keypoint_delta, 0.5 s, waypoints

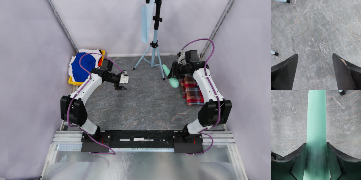R 212 743 521, -42 77 48, 90 42 10, 39. L -87 766 487, 82 57 5, -17 31 -93, 68. Camera 957, -3 87 50, 100 4 0

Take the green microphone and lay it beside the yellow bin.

R458517486482494464407465468 L508504494490514516505492493
